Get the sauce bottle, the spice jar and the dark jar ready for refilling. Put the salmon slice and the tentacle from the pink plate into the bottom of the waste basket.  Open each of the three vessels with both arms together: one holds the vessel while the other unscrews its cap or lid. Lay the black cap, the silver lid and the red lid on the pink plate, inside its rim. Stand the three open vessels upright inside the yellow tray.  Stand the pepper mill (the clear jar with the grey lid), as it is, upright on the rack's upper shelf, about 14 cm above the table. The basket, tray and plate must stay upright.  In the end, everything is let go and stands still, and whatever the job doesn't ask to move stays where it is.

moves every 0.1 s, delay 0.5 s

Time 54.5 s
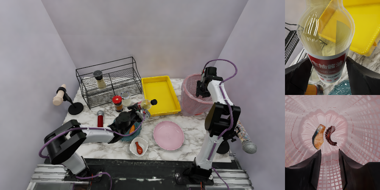C551 R602677395518586548597492479034 L497671363558507581562561451063

R484434474513499503500
R484435475513499503500
R473450474509502509518
R462466473504505516518 L501502500
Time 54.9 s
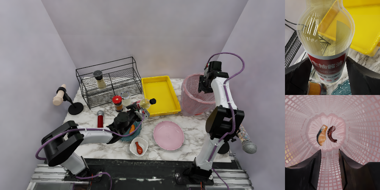C551 R601664394517582554597494478034 L496669363556506582563562453063

R453478473501507521513 L501502500
R448482473499507523500 L501502500
R444481472499507524500 L501502500
R445480469499508524500 L501502500
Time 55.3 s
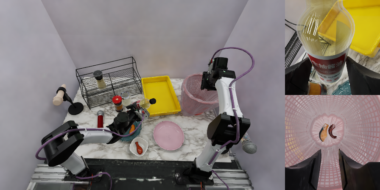C551 R599650388518577561597495478037 L496669363556505582563562453063

R446480468498509525500 L501502500
R446482467497509525500 L500502500
R446484467496509526500 L500502500
R446487468495509526500 L500502500
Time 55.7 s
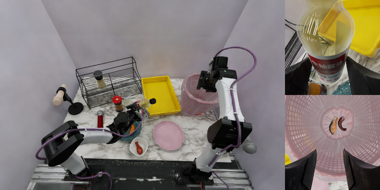C551 R591648384512580559595508470052 L496669363556504582563562453063

R446487468494509526500 L500502500
R447485468494509525500
R447484468493509525500
R447483467493509525500
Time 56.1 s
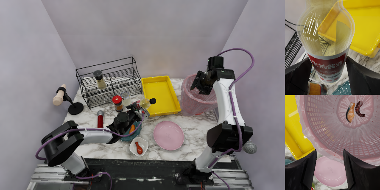C551 R579645378502582557589524462052 L496669363556504582563562453063

R448483467492509525500
R448483466492509526500
R449483467491509525500
R450483467490509525500
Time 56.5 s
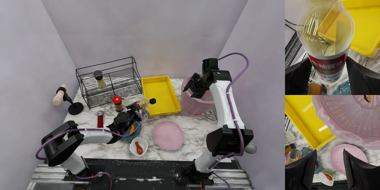C551 R567645373491584553579538453052 L496669363556504582563562453063

R450481468490508524500
R450482468489508524500
R450482468488508523500
R451481468487508523500
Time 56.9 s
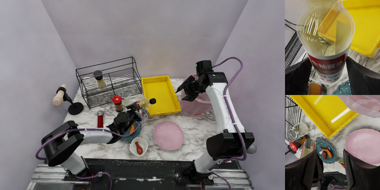C551 R554644368479585549567549444052 L496669363556504582563562453063

R464481475491506518500
R467482476491506516500
R471482478492506514500
R469483477492505514500
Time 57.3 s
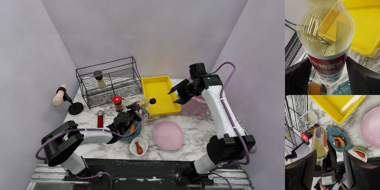C551 R542644363468584544552554434052 L496669363556504582563562453063

R474483479494503512500
R478483481495503511500
R481483484496502510500
R482483483496501510500
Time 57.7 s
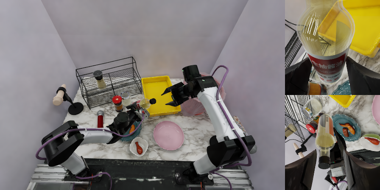C551 R532643359460583539540554426052 L496669363556505582563562453063

R482483483496501510500
R483484484497501509500
R483485484497501509500
R483485483497500509500
